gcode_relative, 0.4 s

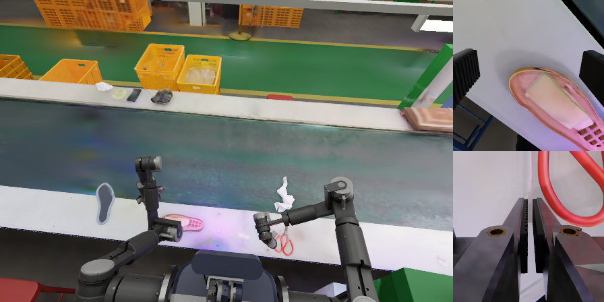R 339 -222 70, 25 -22 -94, -64 -77 1, 4. L 458 424 179, -3 4 -100, 67 -74 -5, 75. Camera -84 0 1301, 64 4 -77, 9 -100 2

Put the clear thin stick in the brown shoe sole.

T1 G91 G1 X-1.9 Y0.7 Z18.5 A0.1 B0.1 C0.0 S0.4
